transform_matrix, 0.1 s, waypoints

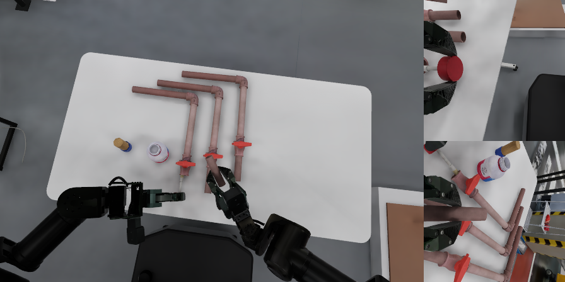R 437 -45 111, 67 47 -57, 57 -82 0, 25. L 339 70 30, 13 -57 -81, -11 80 -59, 42. Camera 358 -42 964, 20 3 -98, 14 -99 0
right matrix: 0.471 0.569 0.675 0.437 0.322 -0.823 0.469 -0.045 0.822 -0.004 -0.570 0.111; gripper: 0.025
left matrix: -0.985 -0.113 0.127 0.339 -0.166 0.802 -0.574 0.070 -0.037 -0.587 -0.809 0.030; gripper: 0.042

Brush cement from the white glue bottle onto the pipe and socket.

right matrix: 0.470 0.569 0.675 0.437 0.321 -0.822 0.470 -0.046 0.822 -0.004 -0.569 0.111; gripper: 0.000
left matrix: -0.977 -0.055 0.206 0.337 -0.166 0.803 -0.572 0.067 -0.134 -0.593 -0.794 0.030; gripper: 0.000
